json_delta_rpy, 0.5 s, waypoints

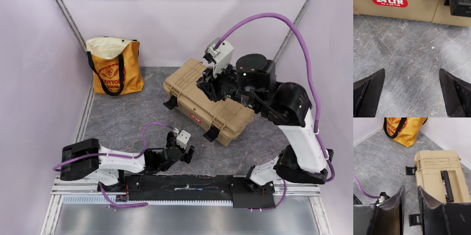R 211 -49 497, 69 65 -31, 70 -71 9, 19. L 165 -4 96, 74 -54 -39, -58 -81 2, 81. Camera -166 9 954, 49 3 -87, 1 -100 -3

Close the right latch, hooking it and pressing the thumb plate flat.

{"right": {"position": {"x": -53.3, "y": -12.8, "z": -33.8}, "rotation": {"roll": 1.9, "pitch": 4.6, "yaw": -8.2}, "grip": 0.12}, "left": {"position": {"x": 2.1, "y": -67.9, "z": 17.4}, "rotation": {"roll": -4.5, "pitch": -8.1, "yaw": -4.2}, "grip": 1.00}}
